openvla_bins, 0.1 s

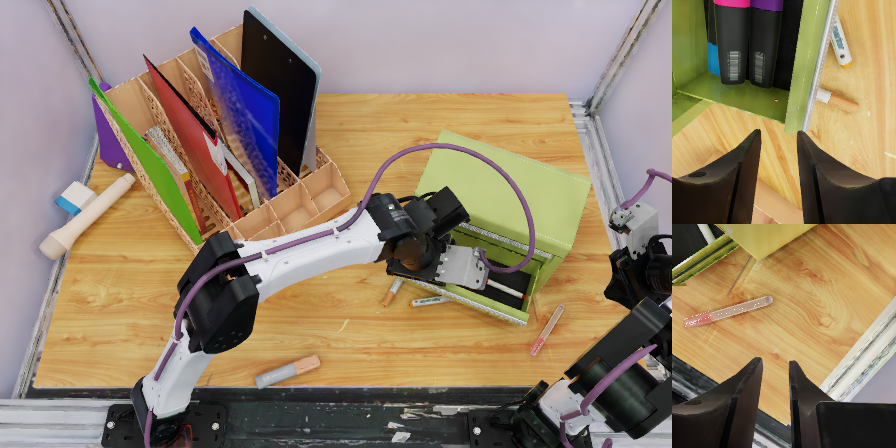R 460 105 894, -34 1 94, 82 -49 30, 21. L 133 67 959, 37 29 88, -28 94 -19, 26. Camera 972, -1 -51 -86

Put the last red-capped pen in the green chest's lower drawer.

128 128 128 128 128 128 61 121 127 129 128 126 123 71
